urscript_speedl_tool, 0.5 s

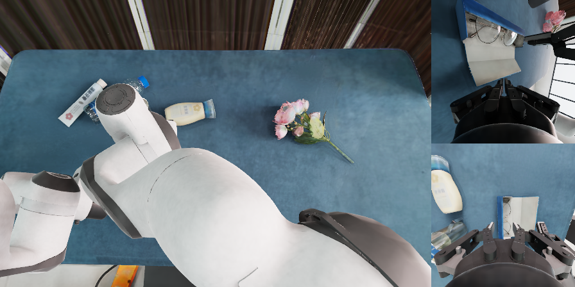R -173 768 283, -1 100 2, 2 2 -100, 46. L -194 820 162, 71 70 2, 70 -71 2, 5. Camera 864, 0 92 40, 100 0 0

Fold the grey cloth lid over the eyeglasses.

speedl(in_tool([0.100, -0.001, -0.060, 0.00, 0.00, 0.01]), a=5) # right
rq_move(50) # right
speedl(in_tool([0.042, 0.005, -0.005, 0.00, 0.00, 0.00]), a=5) # left
rq_move(241) # left
